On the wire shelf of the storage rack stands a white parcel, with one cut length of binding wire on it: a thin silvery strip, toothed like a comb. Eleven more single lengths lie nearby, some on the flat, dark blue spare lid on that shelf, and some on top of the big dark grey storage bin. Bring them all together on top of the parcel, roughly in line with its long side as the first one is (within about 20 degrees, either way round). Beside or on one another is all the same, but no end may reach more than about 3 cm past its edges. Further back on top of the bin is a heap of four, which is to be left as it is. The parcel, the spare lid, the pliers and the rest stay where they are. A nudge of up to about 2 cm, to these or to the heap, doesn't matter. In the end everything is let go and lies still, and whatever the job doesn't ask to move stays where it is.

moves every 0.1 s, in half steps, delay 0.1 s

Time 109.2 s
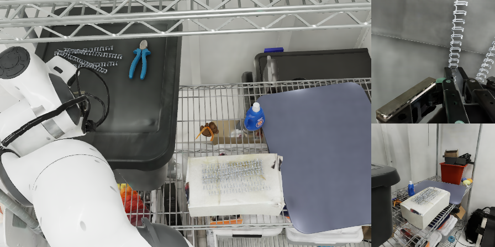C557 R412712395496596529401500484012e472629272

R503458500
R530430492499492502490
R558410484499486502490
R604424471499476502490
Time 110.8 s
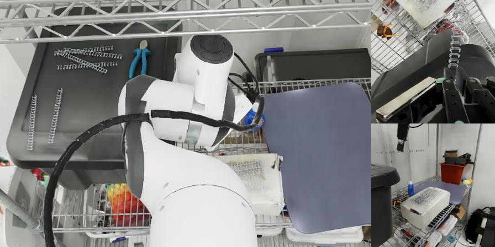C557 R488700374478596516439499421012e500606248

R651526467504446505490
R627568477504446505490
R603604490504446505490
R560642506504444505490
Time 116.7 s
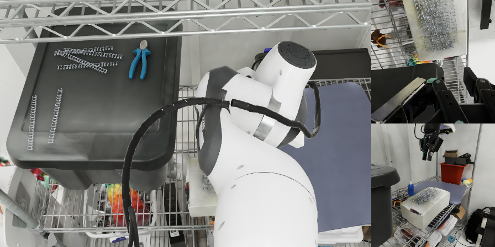C557 R514707369474596506481501402032e507610253

R324446537500558507500
R314480545501560508500
R317500551504560505500
R323508553503560502500
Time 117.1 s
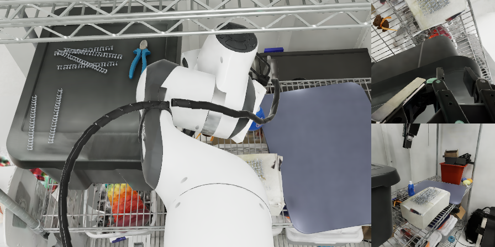C557 R487697374475596512453499412032e500607249

R327510557503560502500
R327510561503560502500
R327512568503560502500
R324510576503560502500
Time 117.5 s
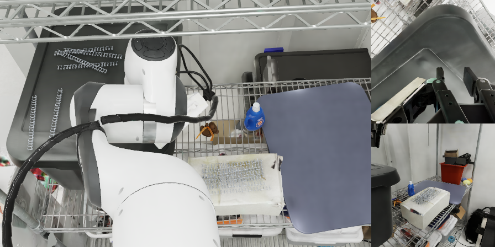C557 R460696378481596520429500430032e493608250

R322510582503560502500
R319510585502560504500
R319512590502560504500
R333520587500560503500
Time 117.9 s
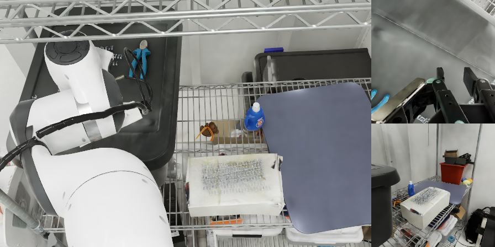C557 R432696384488596526411501455032e484613257

R345526581499560502500
R372542576497554500500
R392556573498548499500
R427570566498536499500
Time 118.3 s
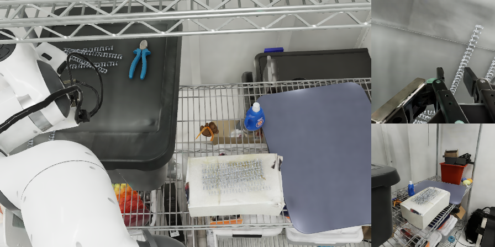C557 R409697391494596529402500482032e472623267

R452578557498528499500
R476574547498516499500
R491564537498510499500
R496548529
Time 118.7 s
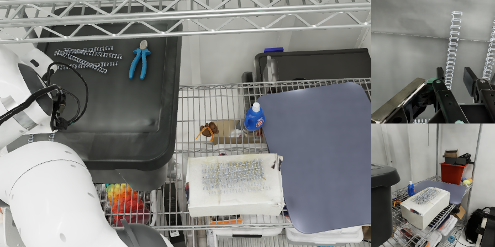C557 R401707396498596529400500496032e465634274

R497538522
R496526517
R497522515
R495518514
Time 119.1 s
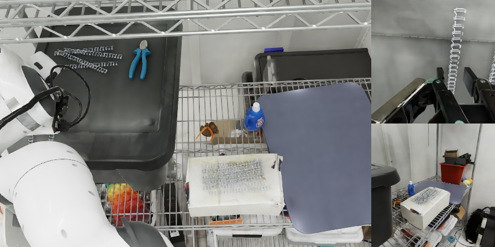C557 R402710397499596529400500497032e464637275

R495518514
R495520514
R496520512
R497520510
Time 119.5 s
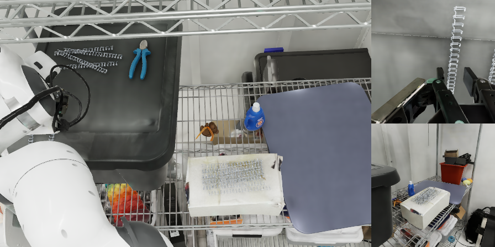C557 R401710398499596529400500497032e464638276

R499514509
R499506504
hold
R501496498
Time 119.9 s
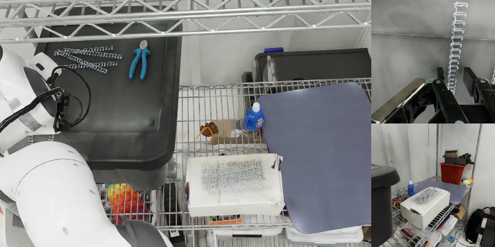C557 R401713399499596529400500497032e463640277

R502494497
R501496496
R501500496
R501500496
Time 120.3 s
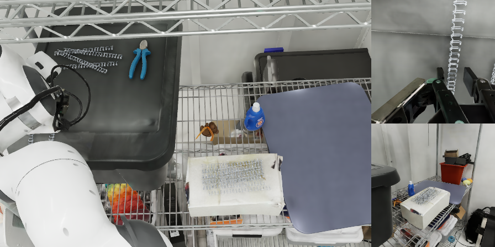C557 R401712400499596529400500498032e463641277

R502500497
R502500497
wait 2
R502502497500498500468
R502506497500498500468
R502504497500498500471
